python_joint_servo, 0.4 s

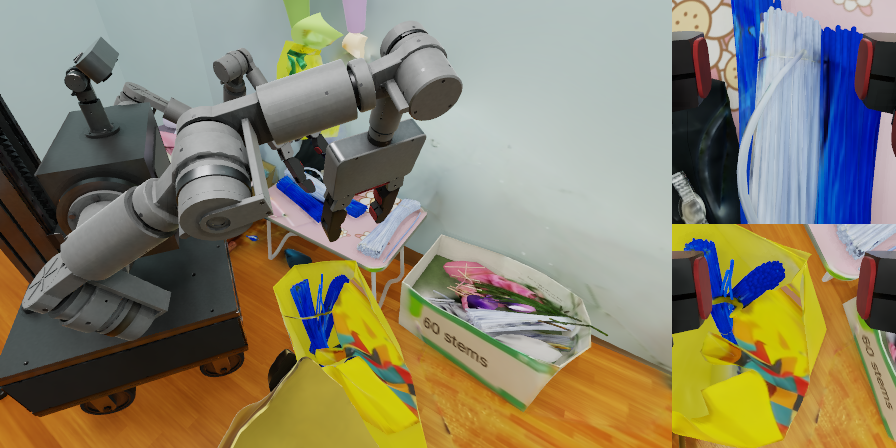R joints 34 77 101 20 5 105 -100, 493 -261 611, 4 36 -93, 99 10 7, 106. L joints -143 -97 120 -113 -31 123 13, 553 157 480, 42 -38 -82, -89 -35 -29, 106. Camera 226 -847 1138, 27 72 -64, 94 -35 0
right.servo_j([0.597, 1.343, 1.769, 0.350, 0.086, 1.824, -1.748])
right.gripper.move(0.106)
left.servo_j([-2.503, -1.697, 2.097, -1.971, -0.548, 2.143, 0.224])
left.gripper.move(0.106)

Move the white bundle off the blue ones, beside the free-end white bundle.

right.servo_j([0.823, 1.303, 1.803, 0.205, 0.072, 1.797, -1.741])
